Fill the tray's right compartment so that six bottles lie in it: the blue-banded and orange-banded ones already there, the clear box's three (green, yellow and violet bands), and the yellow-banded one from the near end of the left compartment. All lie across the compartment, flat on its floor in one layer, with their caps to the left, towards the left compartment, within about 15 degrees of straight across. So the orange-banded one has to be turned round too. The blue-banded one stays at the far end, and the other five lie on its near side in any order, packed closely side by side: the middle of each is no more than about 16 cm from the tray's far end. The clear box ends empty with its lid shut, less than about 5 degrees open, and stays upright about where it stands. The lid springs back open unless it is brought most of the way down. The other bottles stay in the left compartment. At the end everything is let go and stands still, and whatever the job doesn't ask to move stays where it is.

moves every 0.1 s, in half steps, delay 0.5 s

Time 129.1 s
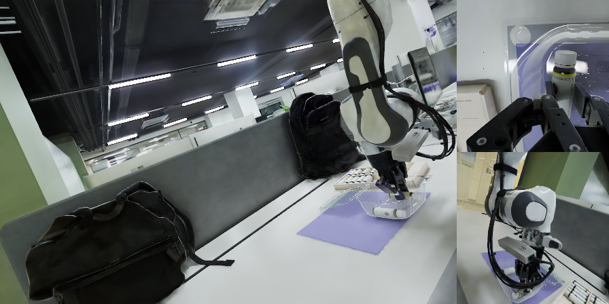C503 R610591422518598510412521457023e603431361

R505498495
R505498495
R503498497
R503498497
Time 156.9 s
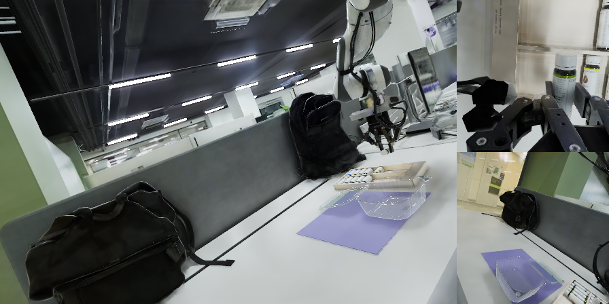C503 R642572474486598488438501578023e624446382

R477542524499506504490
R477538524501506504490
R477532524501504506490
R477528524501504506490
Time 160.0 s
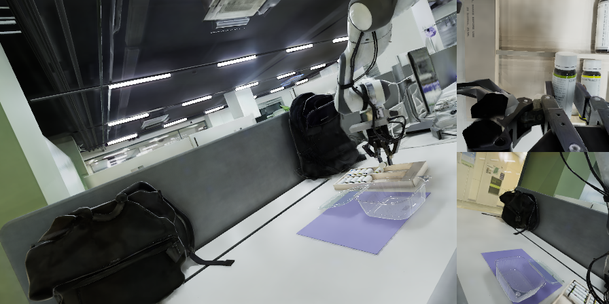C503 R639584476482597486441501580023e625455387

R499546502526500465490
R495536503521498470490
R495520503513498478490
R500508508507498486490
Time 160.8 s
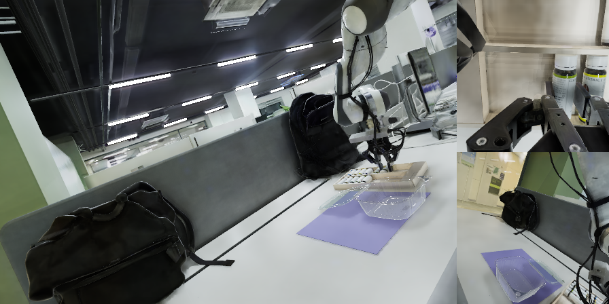C503 R638591479494600497441499581023e619456387

R504508517502496491490
R506510515502496491490
R509512512500496492490
R509512512500496492490
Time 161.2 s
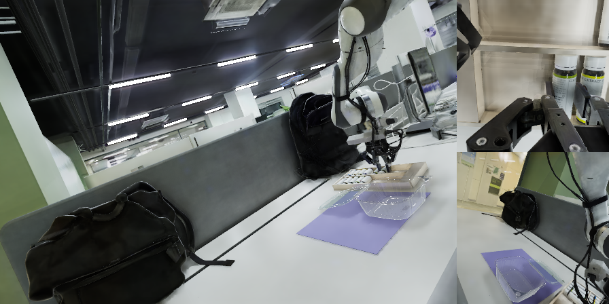C503 R637591479496600499442499582023e617456386

R509512512500496492490
R509512510500498494490
R506508507
R507504504
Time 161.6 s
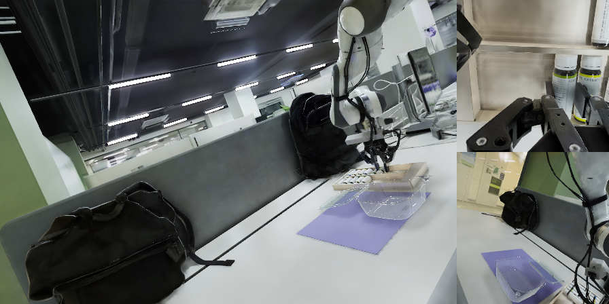C503 R636590480496600499442498582023e617456386

R507500504
R507498502
R507496502
R504496501
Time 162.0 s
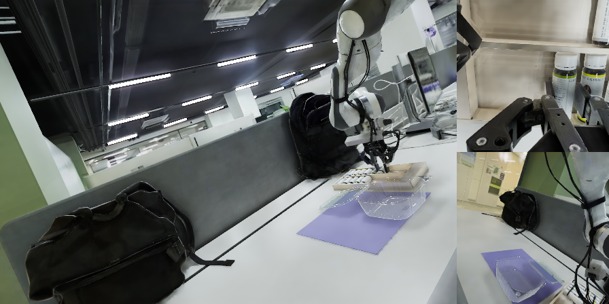C503 R636592481499600499441500581023e616458387

R504498501
hold
hold
hold
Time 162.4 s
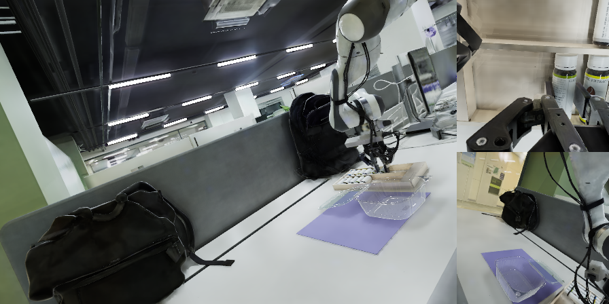C503 R637592482499600499441500581023e616459387

hold
R500500500500500500514
R500500500500500500510
R500500500500500500510
R498498499
R493498498
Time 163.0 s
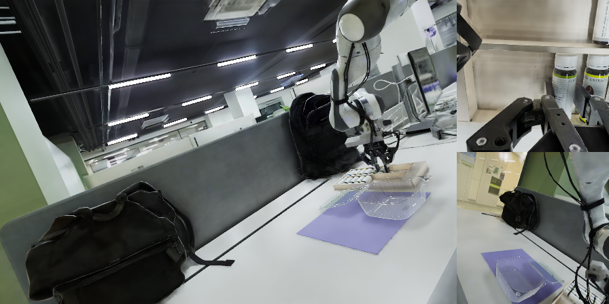C503 R637592482500600499441500581023e616459387

R491498496
R491480496
R491464496
R495452481
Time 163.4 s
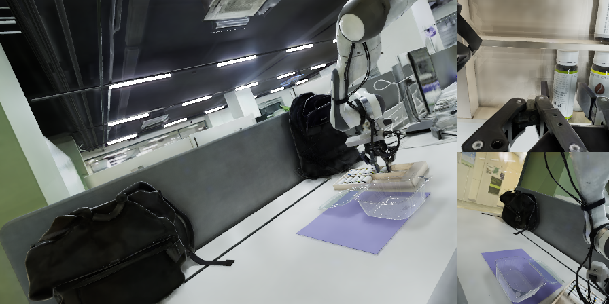C503 R638591482500600499441500581033e616458387

R500444461
R520458431
R533474409
R527486419
R518506432
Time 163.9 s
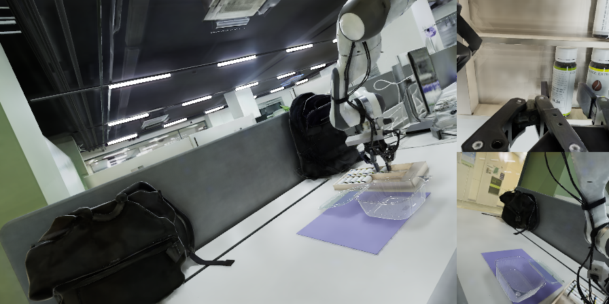C503 R638589483500600501441500581033e616457387

R509524446
R499536465
R490540478501496504500
R487534489503496503500
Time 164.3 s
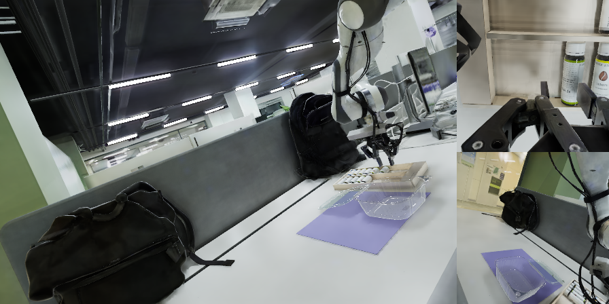C503 R642585478500600500443500582033e617452385

R485524500503496505500
R484516508503496505500
R483510513501496506500
R486506512501496506500
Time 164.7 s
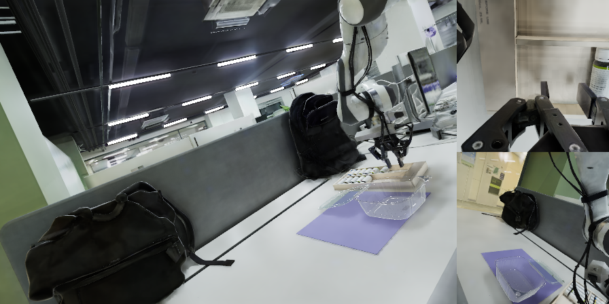C503 R644589472501600499442502582033e617451384

R485508514
R485510514
R481510515
R481510515
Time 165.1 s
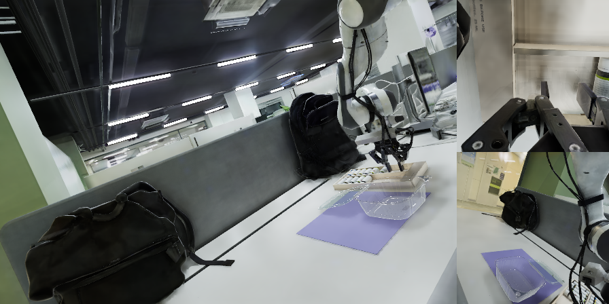C503 R643591472501600499442502581033e617452384

R484510510
R486510503
R488510501
R489510499
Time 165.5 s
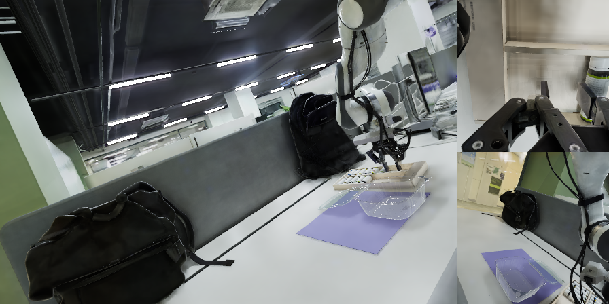C503 R642591474501600500441501581033e617453384

R489510499
R489510497
R491508498
R494506500
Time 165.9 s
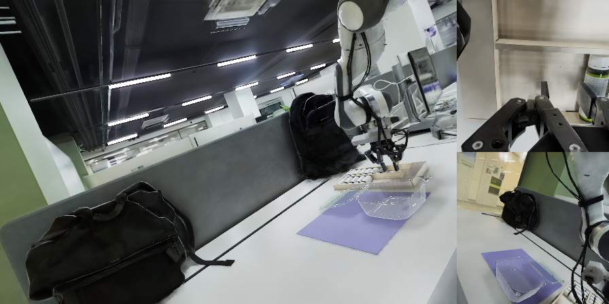C503 R641591476501600501441500580033e617454385

hold
hold
hold
hold
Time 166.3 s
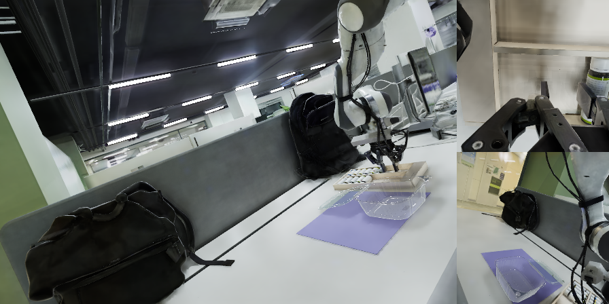C503 R640592476500600500441500581033e616454385

hold
hold
hold
hold
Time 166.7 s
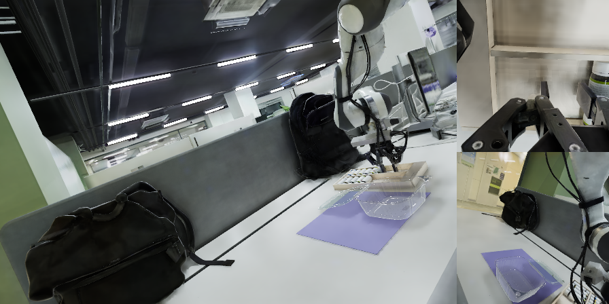C503 R640592476499600500441500581033e616455386

R503470495
R506442490
R506396490500490498500
R505358486500480498500
R489346474496466493500
R473350457491458490500
R452386442488454485506
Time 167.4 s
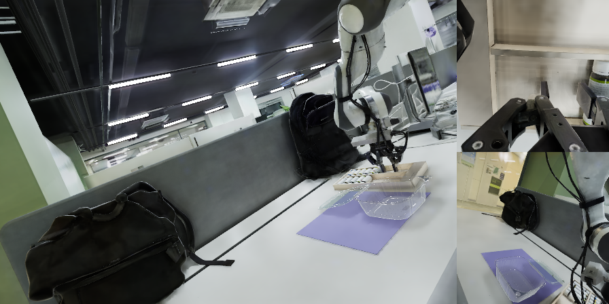C503 R640592476499600500441500580033e617454385

R440422435485452481506
R433458430483452475508
R433480430484452471500
R434490434486452469506
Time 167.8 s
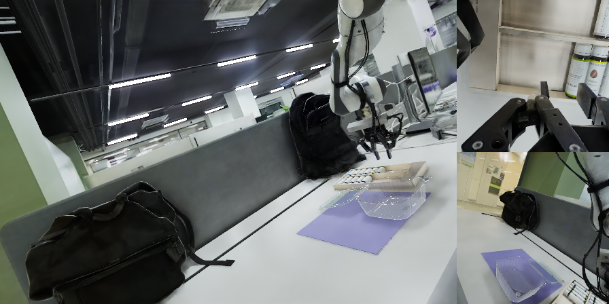C503 R640575479499600500432499574033e617446381

R434492436488454468500
R435490438490454468507
R437488440492456467500
R438486441494456467507
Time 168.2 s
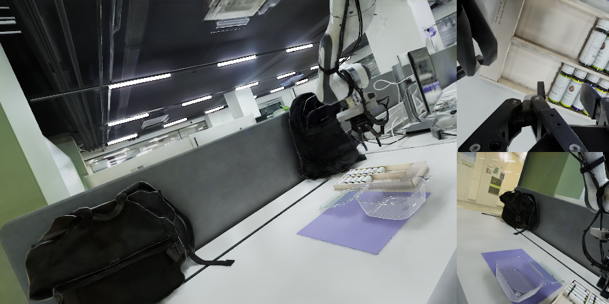C503 R628562472509599493415511552043e612438373

R438484441496456466500e459478451
R436484444498458468507e462476448
R434484444500460467500
R432484445504460468508
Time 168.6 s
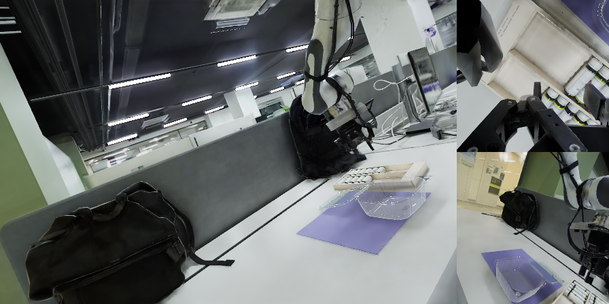C503 R616563466525596491408527528050e604438369

R430484443506458467500
R430486443509458469507
R432484445509458469500
R433484449513458470507
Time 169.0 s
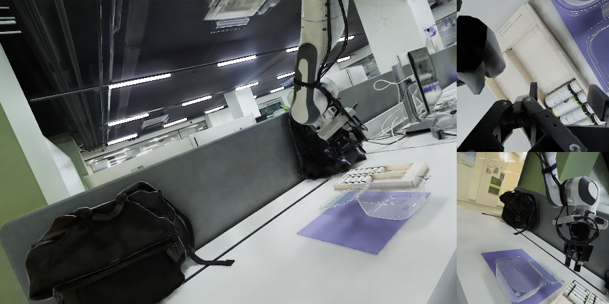C503 R606563460540592495409540507056e597437364

R436484450513458470500
R434484451515456471507
R434484453518456473500
R432486453520456474507
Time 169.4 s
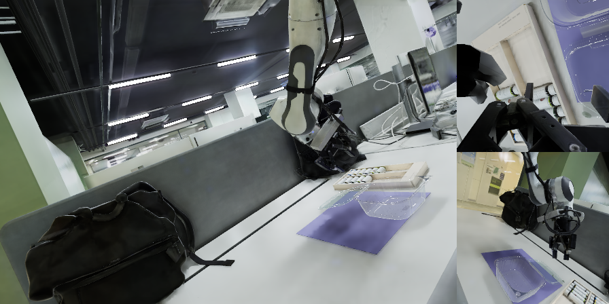C503 R592563453555583508418555484066e589437357

R431486456520456474500
R431492458523456476507
R432498461525456477500
R443524469528456479505e456522449
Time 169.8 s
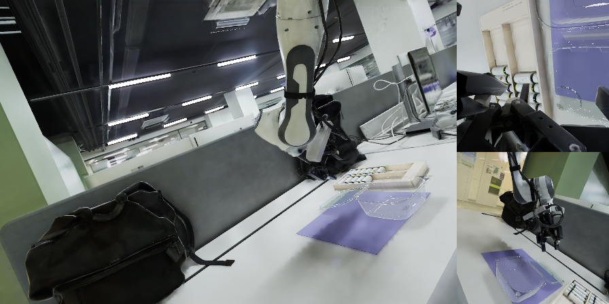C503 R580562447562574525433567469073e583437349

R451548477528454479500e447540456
R472546486521468486500
R486558495515476492500
R495558503512482497500
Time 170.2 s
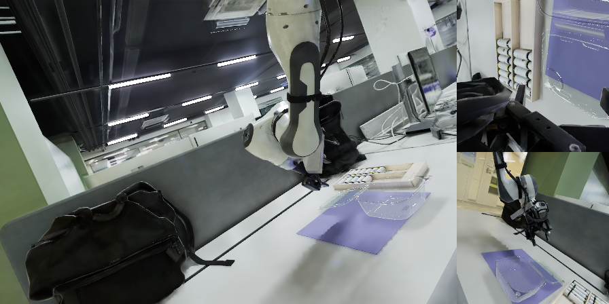C503 R568561441563563546451578461080e577438341

R499554511510484499500
R497550511511486501500
R492542510509486502500
R488534509509488502500
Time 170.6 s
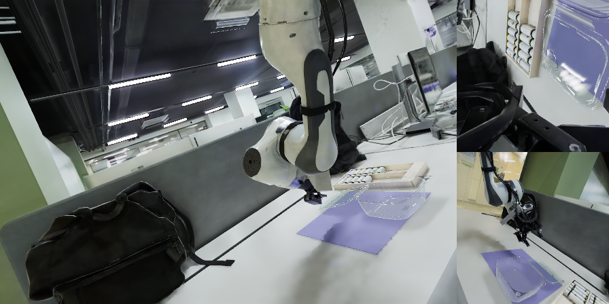C503 R563566438560552561465586462083e572442336

R486526510509488504500
R485522508509490504500
R485520506507490504500
R485520506505492505500
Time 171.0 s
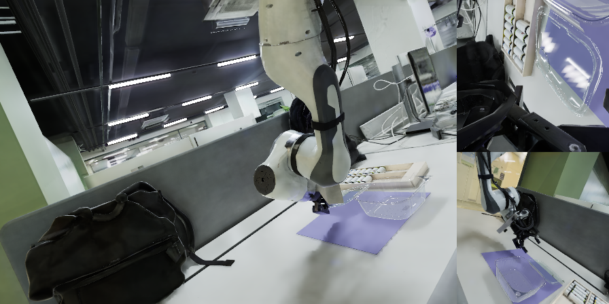C503 R565574438558548566471588462083e568448336

R485520506505492505500
R487516505505492505500
R486512503505494505500
R486506503506494507500
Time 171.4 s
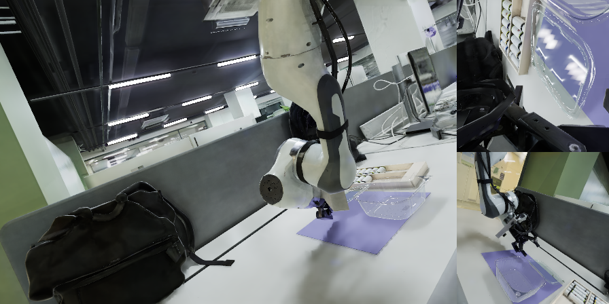C503 R565578439557546568472589463083e565451336

R486504503504494507500
R486502501504494507500
R488502501503494505500
R492500500503494503500
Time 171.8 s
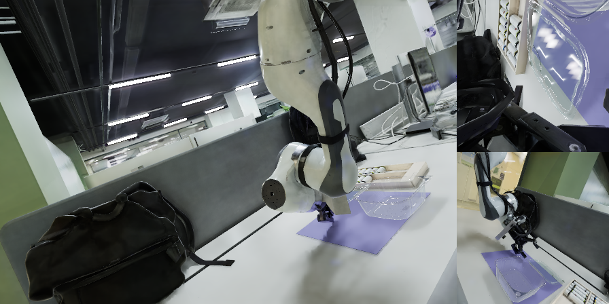C503 R565580439557546568473589463083e565453337

hold
hold
R505500497
R505500497
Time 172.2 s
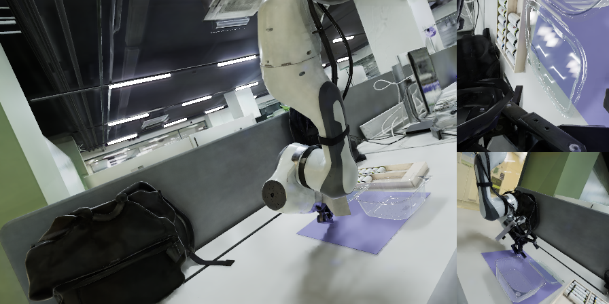C503 R563580440556546569472589464083e564454336

R504500499
hold
hold
hold
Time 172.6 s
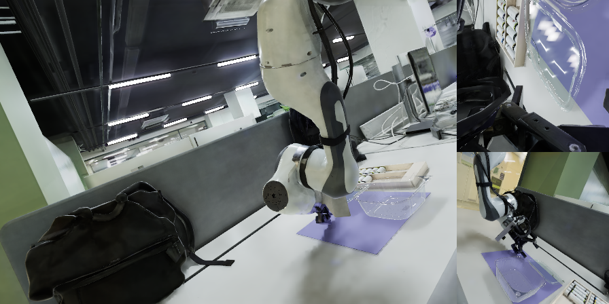C503 R562580440554545571472589464083e564454335

hold
hold
hold
R505504503
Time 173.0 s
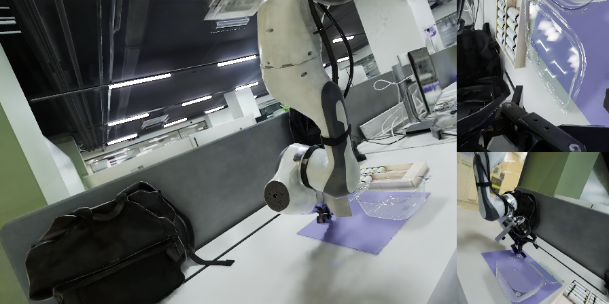C503 R563581440554545571472589464083e564454335

R508508508
R512514514
R513518517
R519518526
R520516532
R522512538
R523508542
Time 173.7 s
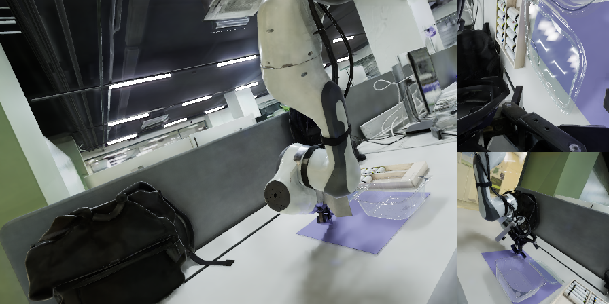C503 R563581440554546571472589464083e564454336

R521508542
R519508543
R510508532
R502508524
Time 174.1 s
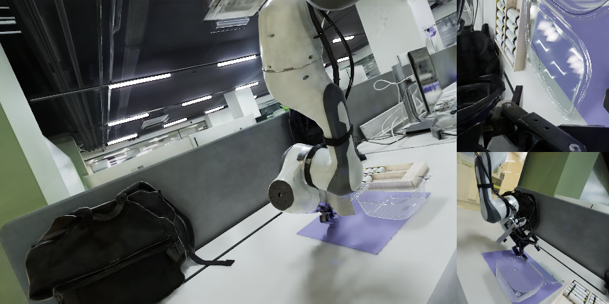C503 R567582443554546571473589463083e564455337

R494492518508502498500
R491476515513506495500
R493460512519510487500
R493448506524516481500
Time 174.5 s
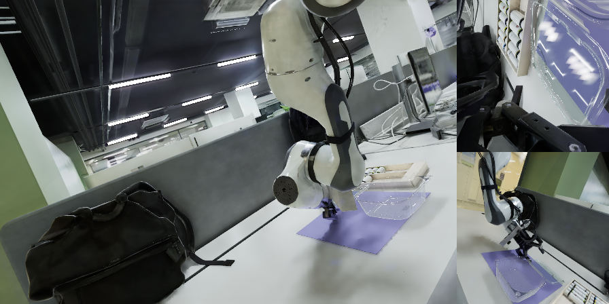C503 R571582447554546570472589463083e564456339

R493444498528520479500
R493444489527522477500
R497448486521522478500
R500448484517520479500
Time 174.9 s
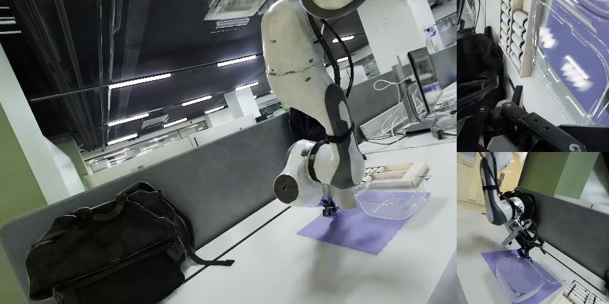C503 R572579449556543571473590466083e564456339

R505444486507518486500
R507438488500516492500
R510426491494514500500
R512414491489510505500
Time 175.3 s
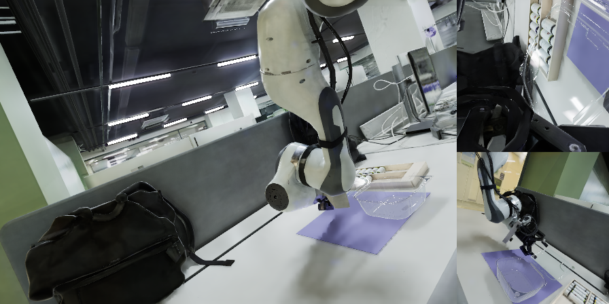C503 R572571448564530571478595479083e563457336

R520414474484504510500
R530418457479500514500
R540432438473492517500e605358482
R548442428472486519500e623354481
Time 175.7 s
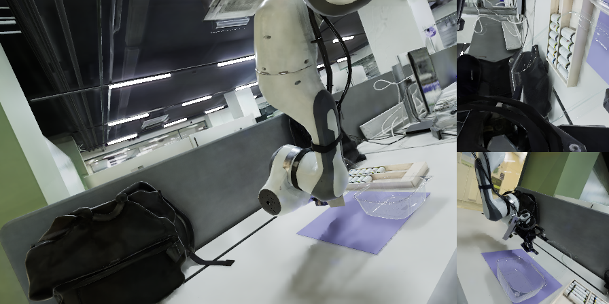C503 R572564447570522568482598487083e562456334

R559456417470486520500
R566466411470488522500
R569474406471488524500
R569476404471488524500
